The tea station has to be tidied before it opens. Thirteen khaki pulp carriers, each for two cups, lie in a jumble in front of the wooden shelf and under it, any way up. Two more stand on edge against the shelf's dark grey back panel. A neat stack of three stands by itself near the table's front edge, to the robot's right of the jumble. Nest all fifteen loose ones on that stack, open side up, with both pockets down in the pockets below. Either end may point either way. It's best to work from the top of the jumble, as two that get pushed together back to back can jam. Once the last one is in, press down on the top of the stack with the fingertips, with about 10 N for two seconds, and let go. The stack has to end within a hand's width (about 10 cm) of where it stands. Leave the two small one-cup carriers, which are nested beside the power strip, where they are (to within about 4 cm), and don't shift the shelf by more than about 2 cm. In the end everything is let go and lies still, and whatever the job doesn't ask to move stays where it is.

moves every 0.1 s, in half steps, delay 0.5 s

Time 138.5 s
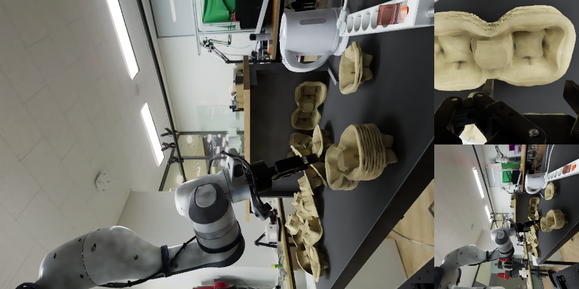C686 R665546245508596472599496514082e618401323

R692486502489546483500
R694488500487546483500
R679490497487542483500
R665492497487540485500
R625496492489530487500
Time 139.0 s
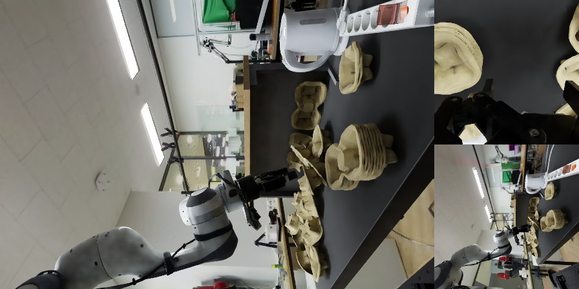C686 R702538251507593463597485481082e628403323

R591498488491522491500
R553500483492514495500
R527500484492508497500
R513500487494506500500
R509498491494504500500
